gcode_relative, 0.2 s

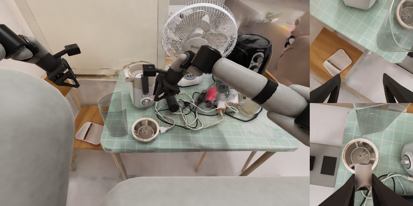R 489 51 226, -8 53 -84, 99 15 0, 21. L 543 371 261, 23 -39 -89, -85 -53 1, 57. Base. Camera 63 59 632, 70 0 -72, -1 -100 0

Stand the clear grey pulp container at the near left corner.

T1 G91 G1 X3.5 Y29.5 Z4.1 A-0.2 B-0.1 C2.8 S0.0
T2 G91 G1 X-0.1 Y0.7 Z-0.2 A0.3 B0.0 C0.1 S57.5
